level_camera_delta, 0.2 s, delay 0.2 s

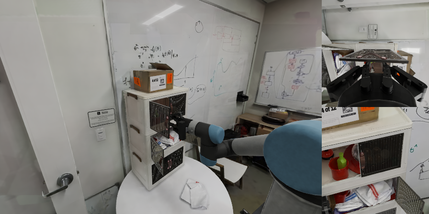R 55 314 706, -65 9 75, -6 -100 7, 34. Camera 1009, 0 31 95, 100 1 0

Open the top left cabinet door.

R492501492500500500499
